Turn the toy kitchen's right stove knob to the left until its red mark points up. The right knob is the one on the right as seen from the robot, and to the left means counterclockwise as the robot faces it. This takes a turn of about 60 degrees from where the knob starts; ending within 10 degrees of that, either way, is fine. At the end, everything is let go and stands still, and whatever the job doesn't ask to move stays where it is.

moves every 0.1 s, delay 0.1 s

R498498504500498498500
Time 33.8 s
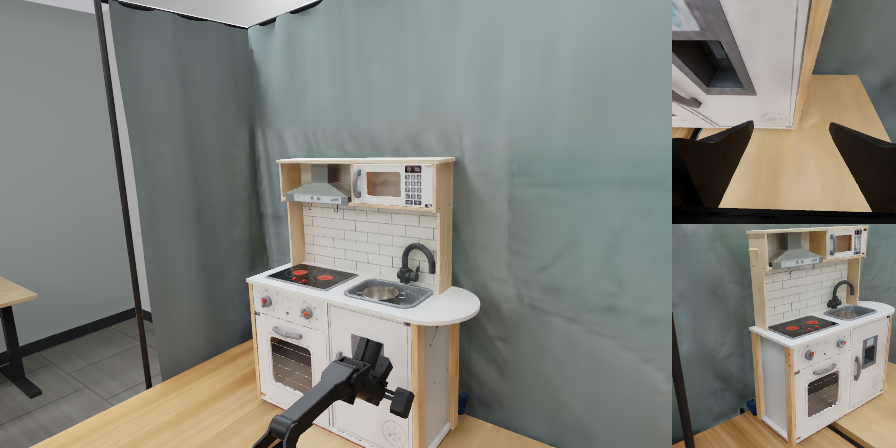C511 R530671506546563563580502440087

R490494516501492492500
R479487530502484485500
R467480541503477478500
R455475546505474474500
R444472547507473472500
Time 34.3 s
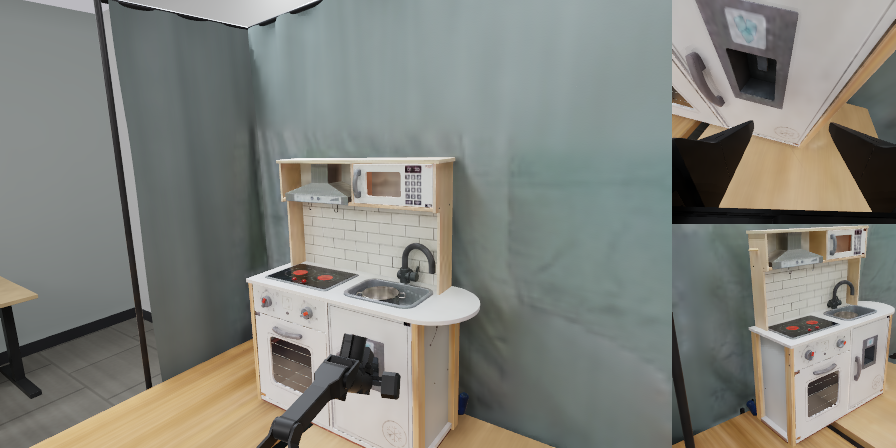C511 R516665522539548578592481466086

R435469542509473471500
R430468535511474472500
R432472525512478475500
R440474515512483479500
R453479507510487485500
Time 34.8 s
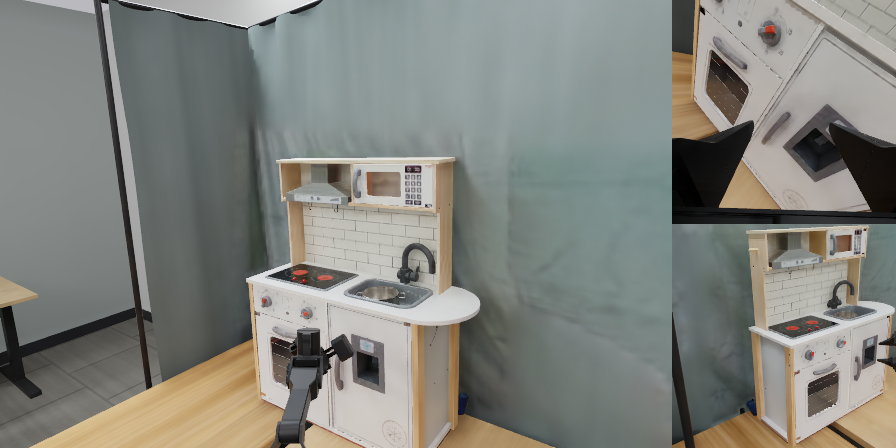C511 R482650538516518597582443497086

R472487503506492491500
R489495501503497496500
R498499500
hold
hold
